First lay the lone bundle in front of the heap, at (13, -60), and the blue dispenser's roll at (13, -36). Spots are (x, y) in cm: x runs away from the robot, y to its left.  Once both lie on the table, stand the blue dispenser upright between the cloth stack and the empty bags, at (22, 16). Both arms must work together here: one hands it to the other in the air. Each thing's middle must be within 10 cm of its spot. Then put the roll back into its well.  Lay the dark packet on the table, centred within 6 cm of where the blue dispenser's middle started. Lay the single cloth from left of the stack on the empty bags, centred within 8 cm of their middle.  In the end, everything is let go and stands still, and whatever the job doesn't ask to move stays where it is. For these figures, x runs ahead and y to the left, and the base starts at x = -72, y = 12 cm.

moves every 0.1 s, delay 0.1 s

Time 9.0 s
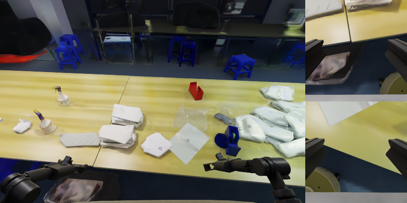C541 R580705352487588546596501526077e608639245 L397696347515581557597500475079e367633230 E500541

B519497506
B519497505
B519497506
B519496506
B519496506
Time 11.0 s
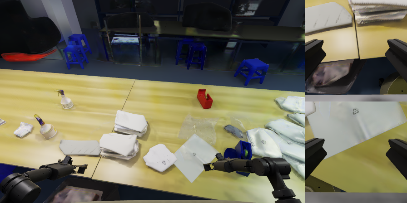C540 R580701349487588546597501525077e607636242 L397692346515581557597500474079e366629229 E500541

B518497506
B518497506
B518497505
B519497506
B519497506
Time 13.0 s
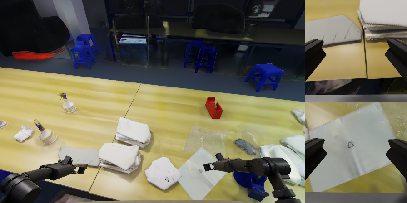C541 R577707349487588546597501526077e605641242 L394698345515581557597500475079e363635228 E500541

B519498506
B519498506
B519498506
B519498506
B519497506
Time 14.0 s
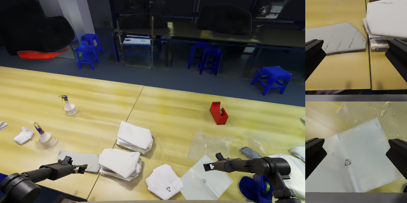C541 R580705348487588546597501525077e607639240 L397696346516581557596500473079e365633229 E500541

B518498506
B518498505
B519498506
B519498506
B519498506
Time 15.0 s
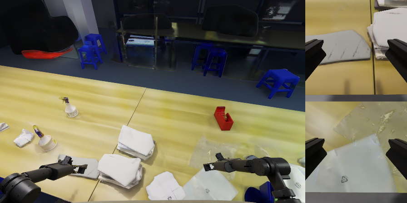C541 R583711347487588546597501526077e610645240 L400702344515581557597500474079e369639226 E500541

hold
hold
R493504499499497499500e496500503
R472517495496491499500e484500510
R445528490493483499500e470500518
R420532484491475498500e459497525
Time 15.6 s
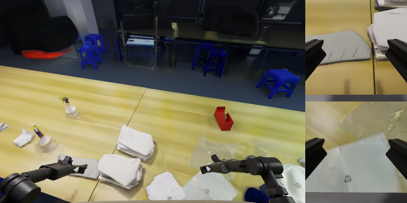C541 R575717345484590540593501536077e605645243 L400702343515581557597500474079e369639226 E500541

R402530478491467497500e452493529
R395522473493462496500e449489530
R401511470496461496500e451485527
R416503471499463496500e457483523
R436498476500471496500e467484518
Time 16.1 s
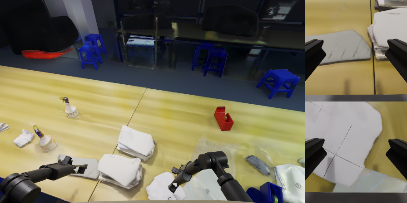C541 R520730328474596511545502589077e581640257 L400702343515581557597500474079e369639226 E500541

R464496486500483498500e480489511
R487498494500493499500e492495504
R498499500
hold
hold
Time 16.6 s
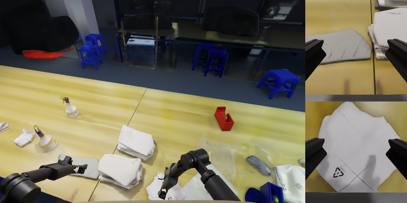C541 R511729324475597508530500595077e574637261 L400702343515581557597500474079e369639226 E500541

hold
R499506500500501500468
R498512501500501500468
R499513501500500500476
R499512501500501501495e505498507
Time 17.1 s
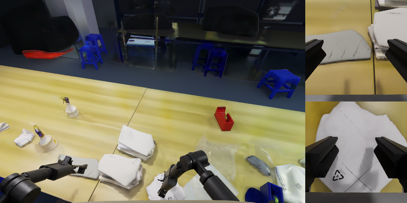C541 R511733324475597507531501595040e573637262 L400702343515581557597500474079e369639226 E500541

R499513501500501501505e506498508
R499513502
R499507501
R500503500
R500504500
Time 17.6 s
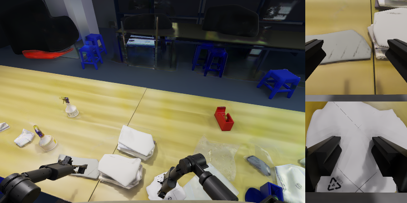C541 R511739325475596508532501595043e574636264 L400702343515581557597500474079e369639226 E500541

R500501500500500500486
R500497500500500500486e507499505
R500497500500500500474e508499506
R501498500500500500486
R501498500500500500478
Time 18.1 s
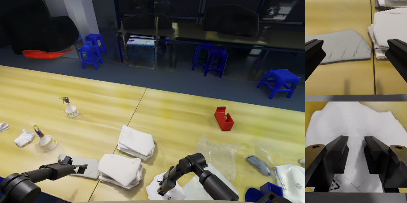C541 R510738325474596508532500595017e576636265 L400702343515581557597500474079e369639226 E500541

R500499500500500499487
R500493500500500499491
R500487500500500500491
R500487500500500500491e510501503
R501487500e510500504
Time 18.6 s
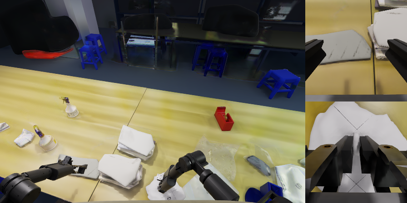C541 R510734325475596508532501595008e577636265 L400702343515581557597500474079e369639226 E500541

R501486500
R500487500
R500487500
R501487500
R500487500
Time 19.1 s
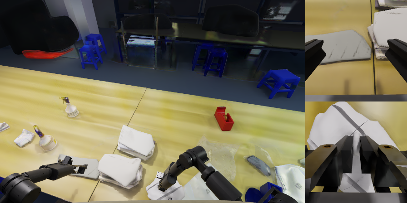C541 R510727325475596508532500595008e579636266 L400702343515581557597500474079e369639226 E500541

R500486500
R500486500e508499505
R500486500e508499505
R501486501
R501486500
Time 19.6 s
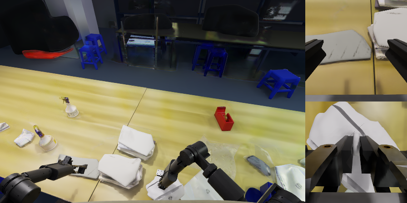C541 R510719325475596508532500595008e581636268 L400702343515581557597500474079e369639226 E500541

R500491500
R500497500
hold
hold
hold
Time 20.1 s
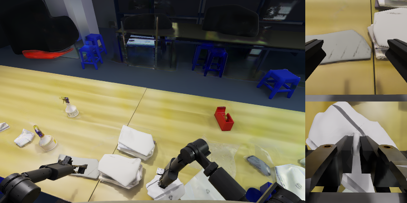C541 R510717325475596508532500595008e581636268 L400702343515581557597500474079e369639226 E500541

hold
hold
hold
hold
hold
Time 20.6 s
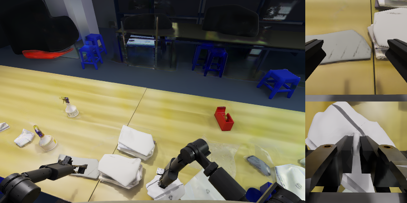C541 R510717325475596508532500595008e582636268 L400702343515581557597500474079e369639226 E500541

hold
hold
R502495502499502502491e502501499
R509484508497508505491e507502498
R520471515495514509491e512504498
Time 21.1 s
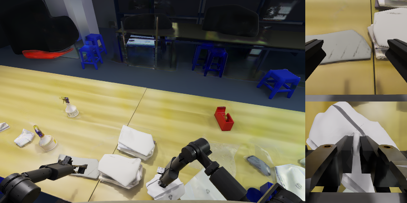C541 R512714327472596508537503593008e584637267 L400702343515581557597500474079e369639226 E500541

R532460521494517511491e516505497
R543453523495518512491e518505497
R550452523497517511491e520505496
R551456518499515509491e519504497
R542465511500511506491e516503497
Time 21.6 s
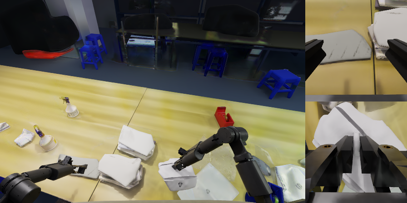C541 R534689339455589513561520577008e591639266 L400702343515581557597500474079e369639226 E500541

R527480505501506503491e510502498
R511493502e504501498
R502499500
hold
hold
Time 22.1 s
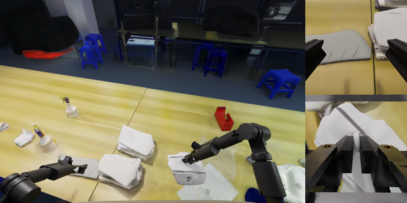C541 R541684340454587516565521573008e595640265 L400702343515581557597500474079e369639226 E500541

hold
hold
hold
hold
R503502498498502500491e500500498
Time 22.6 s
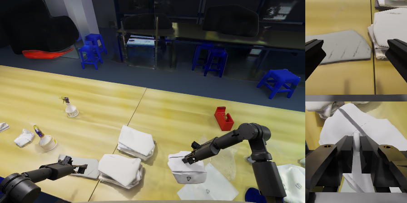C541 R541684340454587516565521573008e595641264 L400702343515581557597500474079e369639226 E500541

R512510491494508502491e504504490
R525522482490515504491e509508478
R538532472485522504491e513511468
R550538461481528504491e516511460
R561541452480532503491e520510452
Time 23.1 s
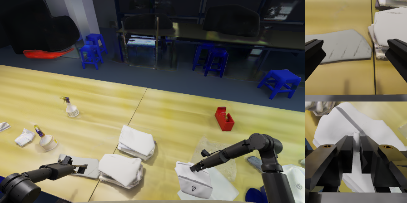C541 R554695331453587512580537547008e600644254 L400702343515581557597500474079e369639226 E500541

R571543441478535501491e523507444
R580539432477537499491e526502441
R585532426479538497491e527497437
R588523422480538494491e527490436
R588513420482536492491e528484439
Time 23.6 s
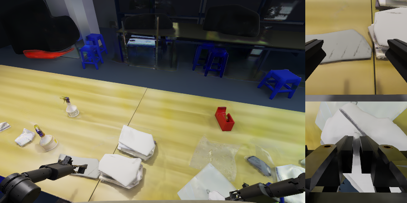C541 R596715297460592507586540468008e613645224 L400702343515581557597500474079e369639226 E500541

R585502423485532491491e527479442
R579492429487529490491e526475449
R571486435489526489491e524473455
R558482447491520490491e521474464
R547482458493515491491e517477473
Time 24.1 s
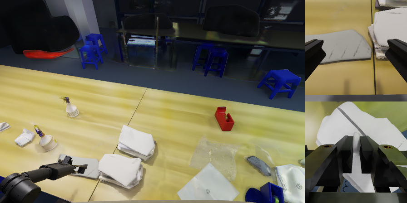C541 R642712257482598500553509416008e627634196 L400702344515581557597500474079e369639226 E500541

R533484471496511494491e512482480
R519490484498506497491e507489489
R507496494e503496496
hold
hold
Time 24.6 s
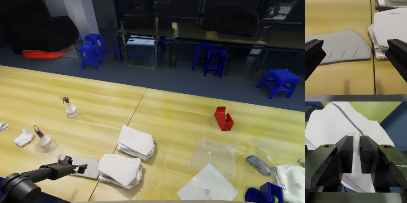C541 R651707250488599497545503411008e631628189 L400702343515581557597500474079e369639226 E500541

hold
hold
hold
hold
hold
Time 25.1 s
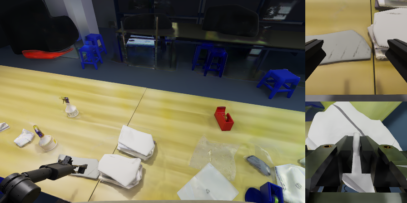C541 R651707250488599497544503410008e632627190 L400702343515581557597500474079e369639226 E500541

hold
R511504503500503497491e504499501
R539513511500512492491e514496506
R572520517501521486491e526492511
R594522519502525480491e532489514
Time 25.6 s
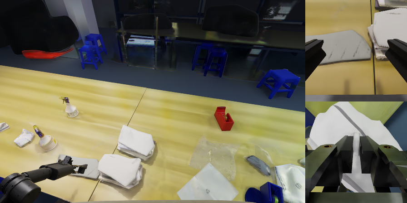C541 R668712253499600499527499404008e637626192 L400702343515581557597500474079e369639226 E500541

R600517516503524478491e532488516
R587509512504518481491e527488515
R557503507503510488491e517492510
R521500503501503496491e507497505
R504500500
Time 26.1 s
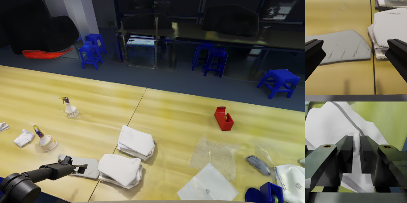C541 R704718259526597500498501400008e648622198 L400702343515581557597500474079e369639226 E500541

hold
hold
hold
hold
hold
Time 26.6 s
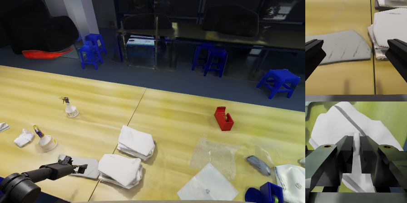C541 R704718258526597500498501400008e648621198 L400702343515581557597500474079e369639226 E500541

hold
hold
hold
R500505501
R500511501
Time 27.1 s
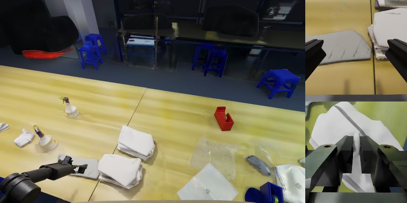C541 R704718259525597500498501400008e648622198 L400702343515581557597500474079e369639226 E500541

R499513500
R500513500
R500514500
R500511501
R499511501
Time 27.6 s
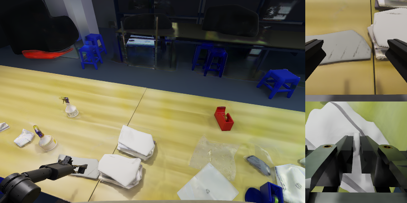C541 R704725259525597500497501400008e647624200 L400702343515581557597500474079e369639226 E500541

R499513500
R500513500
R500513501499499499491
R499513501
R500511501
